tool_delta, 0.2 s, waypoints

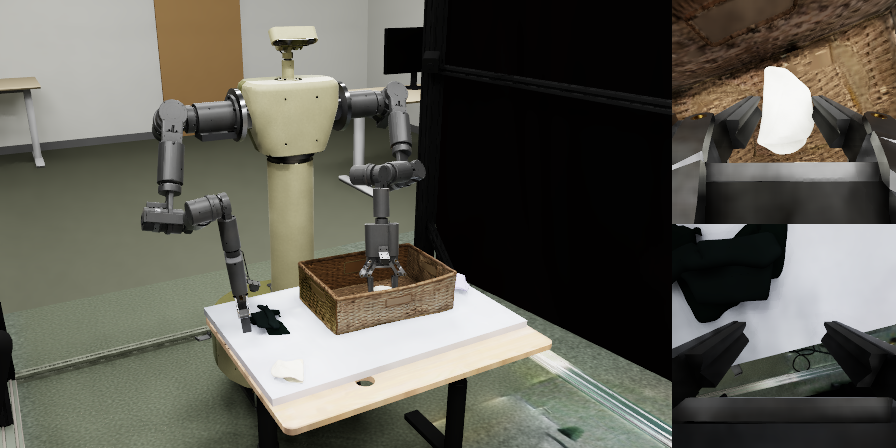R -241 827 1493, 11 99 3, 23 0 -97, 76. L 135 815 1655, 2 97 -25, -100 0 -9, 56. Camera 874, 0 34 94, 100 0 0

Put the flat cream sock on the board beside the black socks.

R500500500500500500502 L494514476504501490498
